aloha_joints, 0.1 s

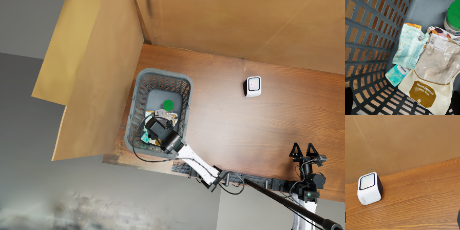R joints 4 0 0 -3 -4 18, 243 -219 194, 99 15 -3, 13 -93 -34, 99. L joints 59 94 106 -74 2 38, 209 566 300, 28 39 -88, 40 -88 -26, 80. Camera 129 475 1315, 14 2 -99, 16 -99 0
[1.025, 1.634, 1.841, -1.288, 0.039, 0.663, 0.81, 0.077, 0.000, -0.002, -0.057, -0.075, 0.321, 1.00]

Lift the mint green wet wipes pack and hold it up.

[1.021, 1.640, 1.825, -1.278, 0.030, 0.672, 1.00, 0.077, 0.000, -0.002, -0.057, -0.075, 0.321, 1.00]
